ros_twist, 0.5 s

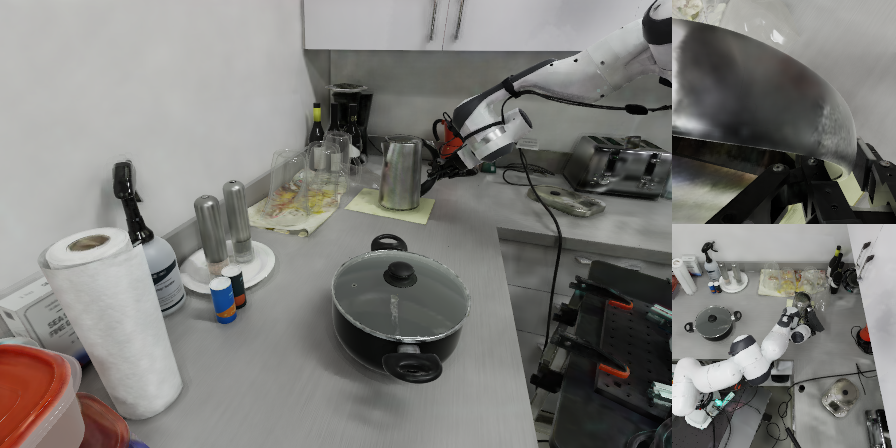R 677 -412 95, 72 -10 -69, -50 -77 -40, 26. Camera 255 647 491, 56 -68 -47, -77 -64 1

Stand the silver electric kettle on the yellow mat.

twist: {linear: {x: 0.000, y: 0.000, z: -0.016}, angular: {x: -0.01, y: -0.01, z: 0.01}}
gripper: {position: 0.000}
